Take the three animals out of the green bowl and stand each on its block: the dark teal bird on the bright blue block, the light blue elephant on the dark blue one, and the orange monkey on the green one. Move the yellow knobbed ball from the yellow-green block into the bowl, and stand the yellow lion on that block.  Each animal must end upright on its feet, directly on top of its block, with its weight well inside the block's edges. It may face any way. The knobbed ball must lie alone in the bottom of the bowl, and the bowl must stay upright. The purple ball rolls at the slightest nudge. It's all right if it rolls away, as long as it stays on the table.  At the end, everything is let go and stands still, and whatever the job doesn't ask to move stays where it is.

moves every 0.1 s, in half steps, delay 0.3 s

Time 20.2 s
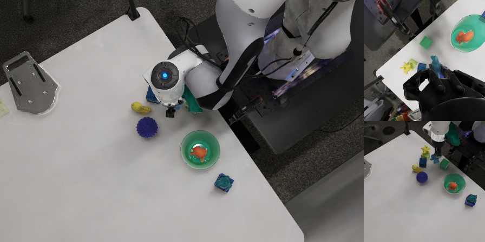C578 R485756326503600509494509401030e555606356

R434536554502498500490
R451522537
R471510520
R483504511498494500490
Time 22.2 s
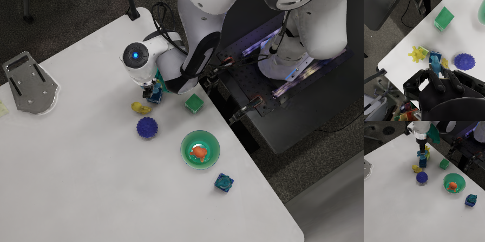C578 R466766344502599511493511401030e538614358

R502516498
R504526496499500508490
R504534494499500512490
R504534494501500510490
R506532498501502508490
R502524498502502506490
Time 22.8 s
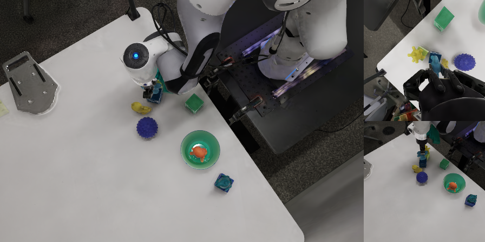C578 R466768343501599510493510401030e538615358

R500518500501502508490
R498512500501502508490
R498510500501502508490
R500506498504502506490
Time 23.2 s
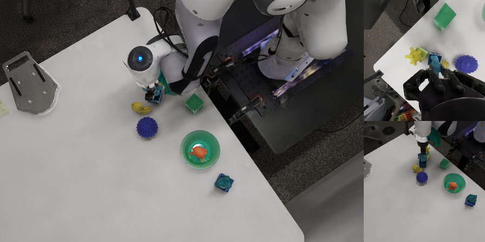C578 R467772343500600510494510401030e535617357

R500504498504502506490
R500504498504502506490
R498504500502502506490
R498504500502502506490
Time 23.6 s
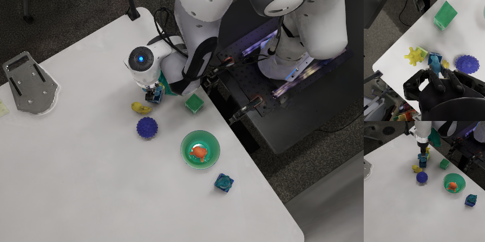C578 R467773343500600510494510401030e534617356

hold
R502500500502502504524
R502498500500502502524
R502498500500500500524
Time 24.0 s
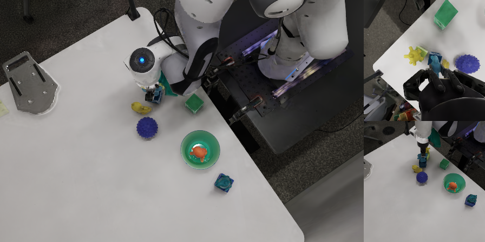C578 R466773343498599510493510401030e534617356

R502498502500500500517
R502486502500500500508
R502474500
R502446498
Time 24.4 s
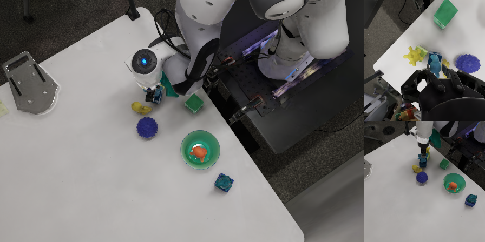C578 R467774343497599511492511401050e535617355

R504416498
R517402485500502498500
R534398470498504496500
R566420436496514494505
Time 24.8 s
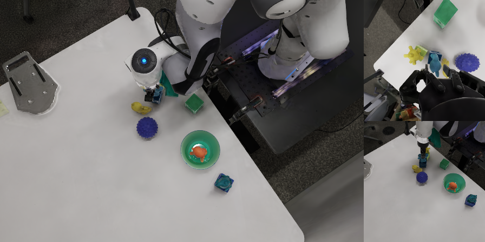C578 R466772343496599511492510401054e536616355

R590444408492522493505
R612476383490532493505
R623500372491540491500
R625516370491544491500
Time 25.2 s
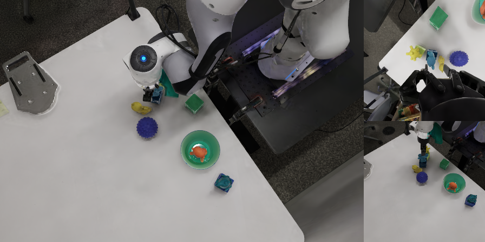C578 R467761338496599510488510401057e544611356

R619524372488546493500
R611532371488548495500
R607538373488548495500
R600544378488546495500
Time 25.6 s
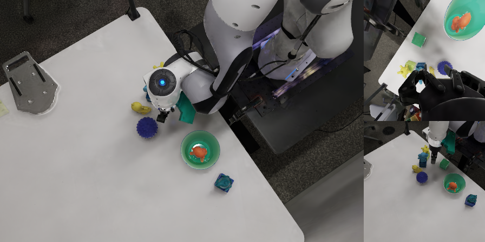C578 R484762318500600507470506405060e550609351

R594546382488544495500
R579540401490536495500
R564534416492532495500
R544522439494522496500
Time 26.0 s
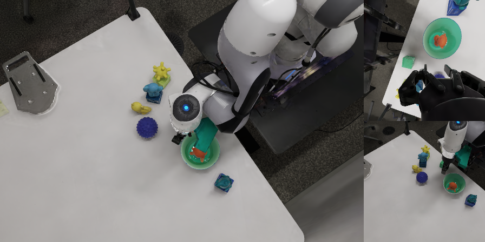C578 R500767299501600501449501414060e551610344

R529512454496516496500
R512504469496510496500
R503500478498506496500
R501500484
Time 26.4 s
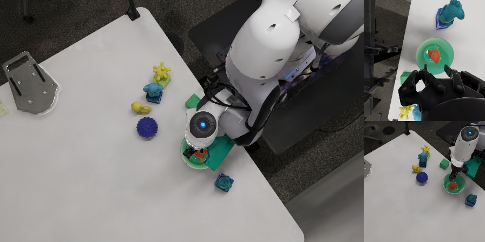C578 R510772288502600498438499422060e551613337

R501500486
R503500488
R503500488
R503500490
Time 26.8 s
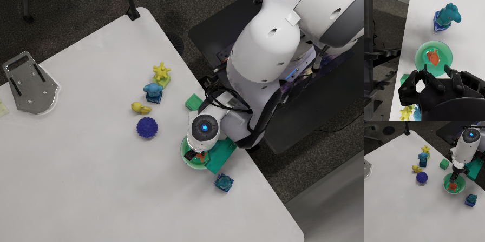C578 R511772286502600497436499423060e551613336

R503500492
hold
hold
R500498504
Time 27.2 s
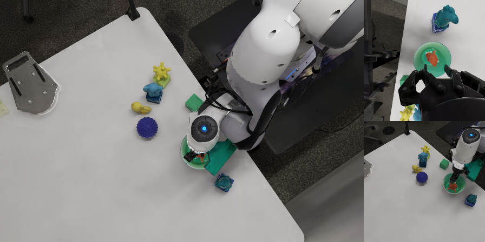C578 R511772285503600496435499424060e551614336

R498498506
R498498506
R500498504
hold
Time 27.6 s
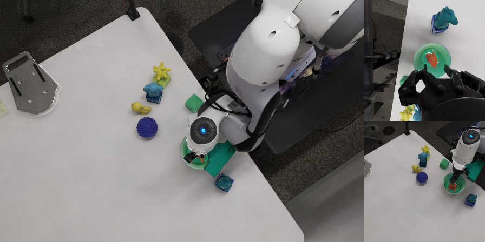C578 R511772284504600497434500424060e550614335

hold
hold
hold
hold
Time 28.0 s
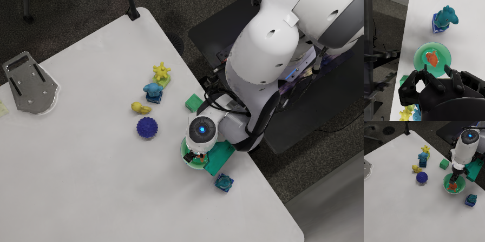C578 R511772285504600497435500424060e550614336

hold
R500510500498498502500
R500524498498496502500
R500548496496492502500
R501570492496490502500
R499576492496492502500
R497576490496494502500
R491562487
R489550487
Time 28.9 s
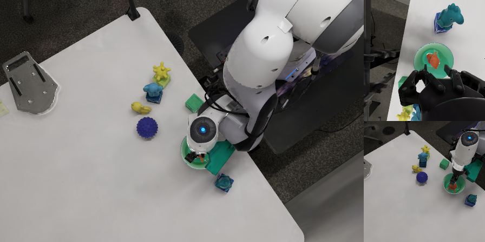C578 R512777285504600496438500422060e548616334

R487538489
R487530489
R487522491
R486518493
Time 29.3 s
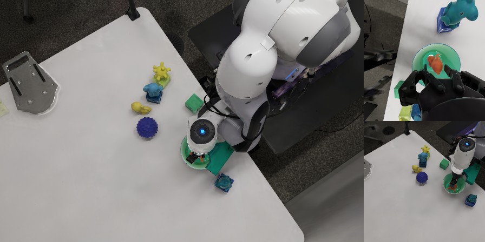C578 R513785284505600496439500421060e543622330

R488514495
R488512495
R488512497500498506460
R488512495500498506460
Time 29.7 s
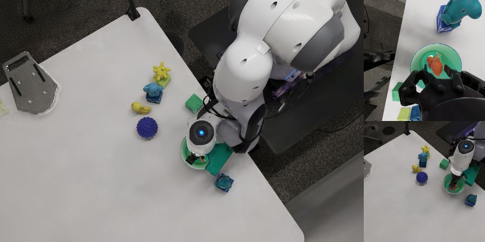C578 R513787284506600495439500421060e541624328

R492512497500498504460
R496510498500498502460
R498506498500500502461
R500504498500500502465
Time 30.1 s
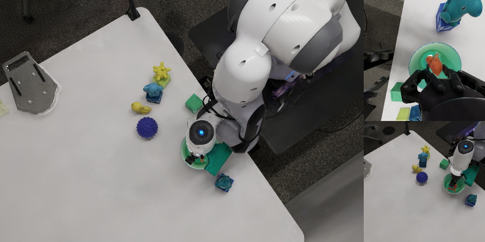C578 R512788284504600495439498421043e541624328

R500494498500500502465
R500482500500502500465
R500452500
R502422500
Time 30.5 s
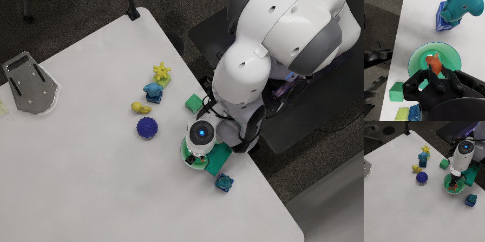C578 R512788283503600495440498420035e541625327

R502390506
R507366514504502498490
R513346543506504496490
R515334571508504497490
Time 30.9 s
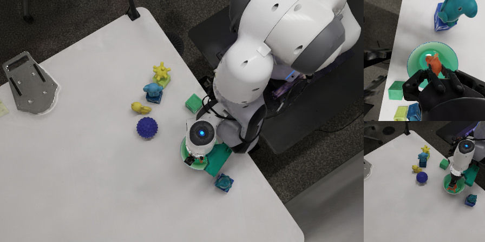C578 R510785282502600494440497420035e543622329

R515354613508504497490
R514376647508504497490
R512424677508502495490
R511462695508502495490
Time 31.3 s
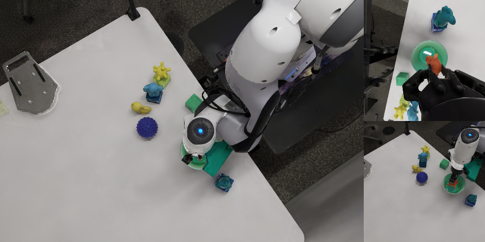C578 R508768284502600497440499420035e552612338

R512500689508502495490
R512524677508502497490
R509534641508500499490
R509540613
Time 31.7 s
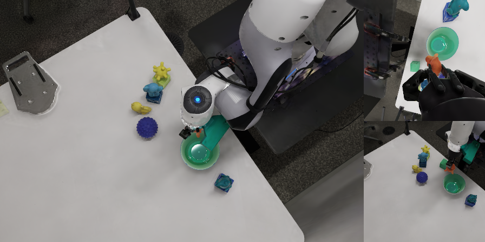C578 R506758307503600501439503421035e562604351

R507534575
R507528551
R506516530
R507506518
